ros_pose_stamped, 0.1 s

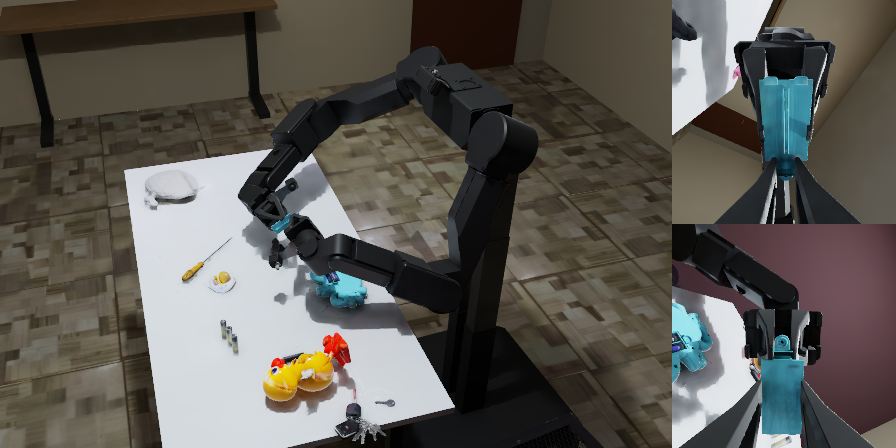R 463 -17 148, -24 96 14, 50 0 86, 28. L 440 6 162, 0 -100 0, 50 0 86, 13. Camera 857 1492 1202, -27 -78 -56, -94 33 0
right_pose: {position: {x: 0.4631, y: -0.0165, z: 0.1484}, orientation: {x: -0.087, y: -0.651, z: -0.701, w: 0.278}}
right_gripper: {position: 0.0278}
left_pose: {position: {x: 0.4399, y: 0.0062, z: 0.1622}, orientation: {x: 0.682, y: 0.185, z: -0.183, w: 0.684}}
left_gripper: {position: 0.0130}

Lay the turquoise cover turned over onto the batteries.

right_pose: {position: {x: 0.4636, y: -0.0172, z: 0.1479}, orientation: {x: -0.089, y: -0.652, z: -0.699, w: 0.278}}
right_gripper: {position: 0.0231}
left_pose: {position: {x: 0.4399, y: 0.0062, z: 0.1623}, orientation: {x: 0.682, y: 0.186, z: -0.182, w: 0.684}}
left_gripper: {position: 0.0248}
